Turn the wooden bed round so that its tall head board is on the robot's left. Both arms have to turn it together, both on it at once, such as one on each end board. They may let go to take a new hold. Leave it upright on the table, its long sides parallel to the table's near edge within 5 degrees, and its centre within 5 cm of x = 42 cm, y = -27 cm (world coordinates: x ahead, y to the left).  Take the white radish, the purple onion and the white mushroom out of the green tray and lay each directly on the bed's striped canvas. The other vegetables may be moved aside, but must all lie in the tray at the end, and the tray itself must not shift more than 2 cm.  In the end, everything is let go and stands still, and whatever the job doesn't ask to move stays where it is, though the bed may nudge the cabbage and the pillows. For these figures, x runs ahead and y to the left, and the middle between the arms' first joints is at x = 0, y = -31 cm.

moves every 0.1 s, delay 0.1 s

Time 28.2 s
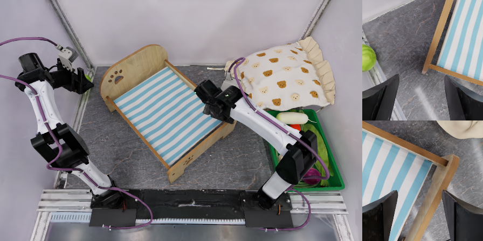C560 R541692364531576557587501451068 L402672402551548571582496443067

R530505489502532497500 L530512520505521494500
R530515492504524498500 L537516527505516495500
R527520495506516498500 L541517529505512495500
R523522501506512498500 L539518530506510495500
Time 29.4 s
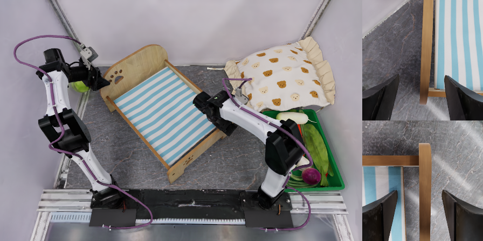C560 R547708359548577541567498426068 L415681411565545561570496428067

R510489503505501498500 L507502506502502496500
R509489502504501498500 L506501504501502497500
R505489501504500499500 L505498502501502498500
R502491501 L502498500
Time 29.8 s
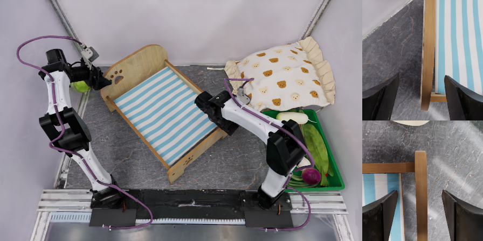C560 R549707360550575543566499425068 L417682413567542560569495427067

R500495500 L500498500
L499497500
L499498500
L499498500
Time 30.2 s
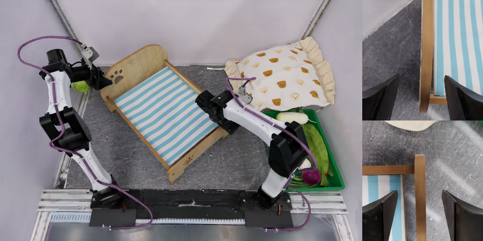C560 R550705360550574545566500425068 L418682413568542560568494427067

L499498500
L499498500
L499498500
L499498500
hold
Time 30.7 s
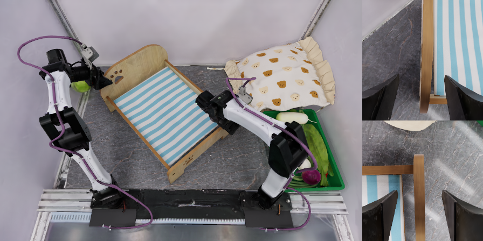C560 R550705360550574544566500425068 L418682413568541560568495427067

hold
hold
hold
hold
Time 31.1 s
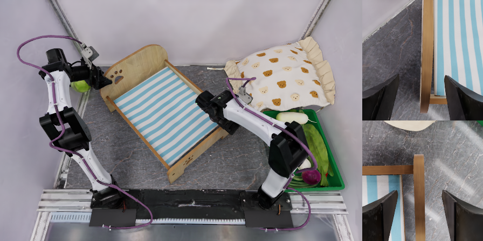C560 R550705360550574544566500425068 L418681413568541560568494427067

hold
hold
R499501500499500500460 L499500500500500500460
R499501500499500500460 L499500500500500500460
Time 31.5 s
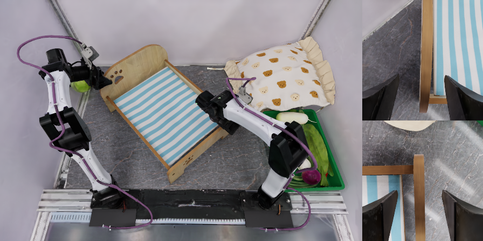C560 R550705360550574544566500425057 L418682413568542560568494427056

R499500500499500500460 L499500500500500500460
R499501500500500500470 L499501500500500500470
R500501500500500500475 L499501500500500500475
R500501500500500501489 L497501503501499502488
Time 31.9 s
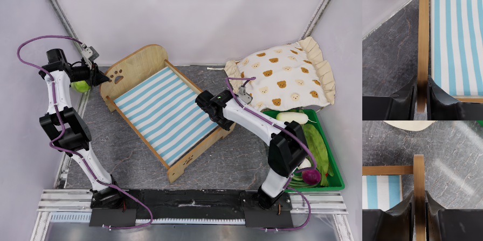C560 R550705360550574544566500425012 L418681412569541559567494426013

R500501500500500500488 L498501503501499501488
R500501500500500500488 L498501503501499501488
R499487500 L497487502
R500474500 L498474502
R502465508500496500490 L496465496501496501490
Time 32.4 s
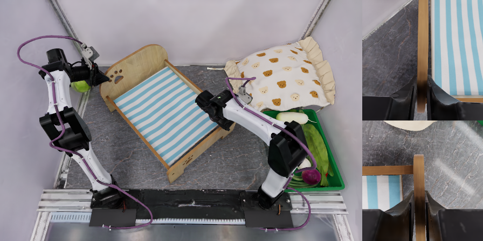C560 R549704361550575544566500424012 L418681413569542559567495426012

R507459515500493500490 L496457486501493499490
R512466528501488499490 L496458472502489498490
R512472540502484500490 L493458462504484499490
R508479535504486500490 L493460464505486500490
